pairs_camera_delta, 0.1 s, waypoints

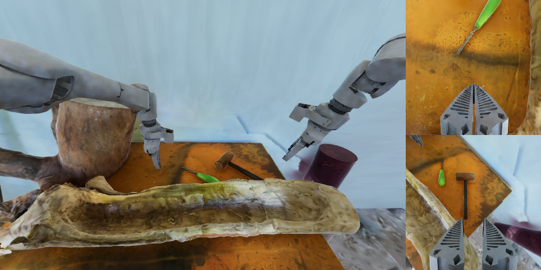R 362 77 621, -17 66 73, 66 -47 58, 59. L -225 158 747, 0 87 50, 8 50 -86, 1. Base. Camera 581, 1 -87 -50

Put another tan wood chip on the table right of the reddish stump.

R: position x=+0 y=+0 z=+0 rotation rx=-0.2 ry=-0.4 rz=+0.5 grip=+1 | L: position x=-2 y=+20 z=+11 grip=-1 | base forward=+0 left=+0 turn_left=+0.0
